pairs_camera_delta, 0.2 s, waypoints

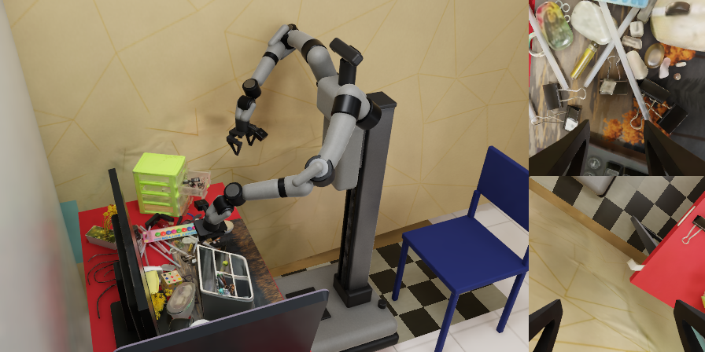R -85 -114 2113, 1 83 56, -58 46 -68, 89. L -203 224 1830, -23 64 73, 88 -19 44, 43. Camera 1289, 0 -83 -56

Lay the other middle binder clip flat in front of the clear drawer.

R: grip=+1 | L: position x=-3 y=+5 z=+3 rotation rx=+0.6 ry=+0.4 rz=+0.1 grip=+1
